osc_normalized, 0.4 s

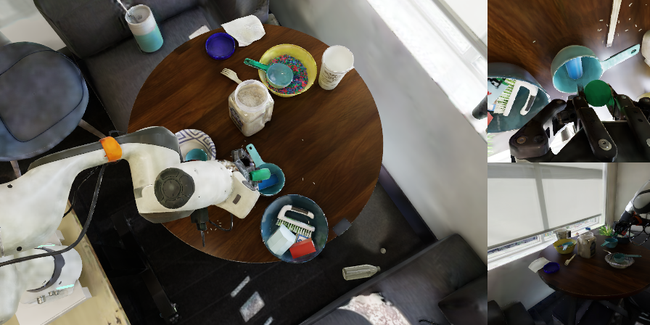R 652 -144 119, 51 2 -86, 36 90 23, 29. Camera 504 -317 968, 16 25 -96, 84 -54 0

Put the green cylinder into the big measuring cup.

[0.120, -0.086, -0.116, -0.348, -0.311, 0.148, 1.00]
